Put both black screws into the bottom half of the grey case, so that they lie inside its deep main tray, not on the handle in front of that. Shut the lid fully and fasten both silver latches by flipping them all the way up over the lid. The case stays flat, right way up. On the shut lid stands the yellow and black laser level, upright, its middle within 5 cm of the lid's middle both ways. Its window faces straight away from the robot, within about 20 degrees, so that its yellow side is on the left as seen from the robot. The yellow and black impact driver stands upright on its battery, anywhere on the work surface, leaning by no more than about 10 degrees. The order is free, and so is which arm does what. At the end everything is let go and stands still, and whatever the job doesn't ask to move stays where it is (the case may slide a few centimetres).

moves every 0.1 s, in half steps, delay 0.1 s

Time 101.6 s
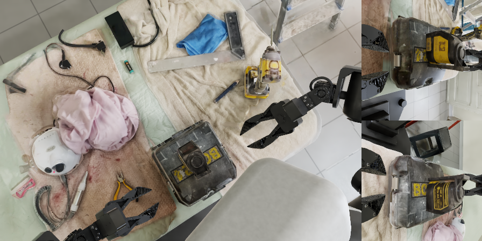C579 R549745280432562461450499586038e646649269 L483744239568562540550501414039e414638166

R499496495 L497502498
R498496499 L495504497
L498504496
L498504496
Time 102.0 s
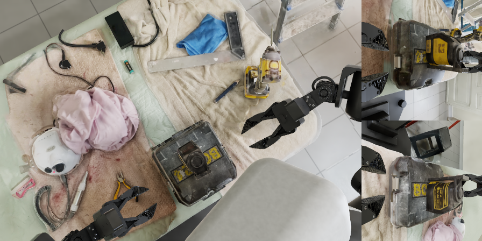C579 R549745279431561461450499586039e646648269 L483744239568561540550501414040e414637165

L498502496
hold
hold
hold
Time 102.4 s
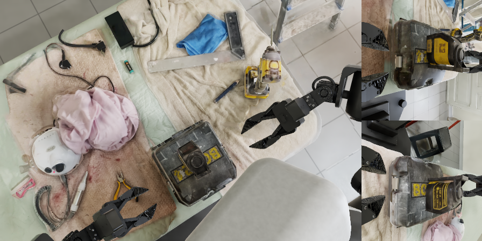C579 R549744279431561461450499586039e646648269 L483744239568561540551501414040e414637165

hold
hold
hold
hold
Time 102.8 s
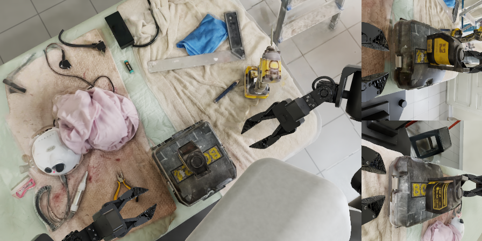C579 R549744279431561461450499586039e646648269 L483744239568561540551501414040e414637165

hold
hold
hold
hold
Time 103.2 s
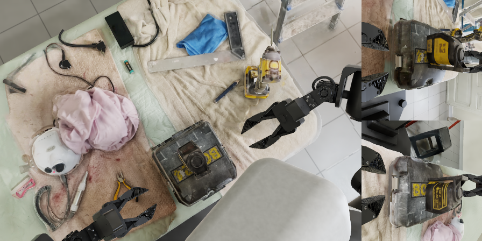C579 R549744279431561461450499586039e646648269 L483744239568561540551501414040e414637165

done
